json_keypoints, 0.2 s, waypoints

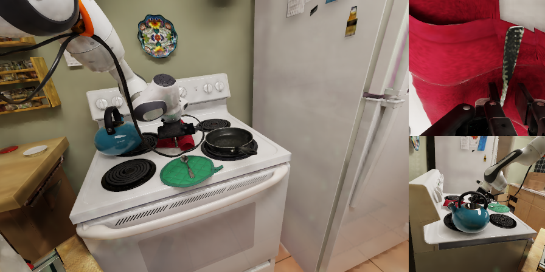R 621 251 25, 34 41 -84, -77 64 1, 22. Camera 108 -381 394, 68 59 -43, 62 -78 -9
{"arm": {"points": [580.8, 201.3, 126.2, 637.3, 237.7, 24.7, 605.4, 264.4, 25.0]}}

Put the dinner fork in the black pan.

{"arm": {"points": [581.3, 197.5, 125.8, 639.6, 234.6, 25.4, 607.1, 261.6, 25.4]}}
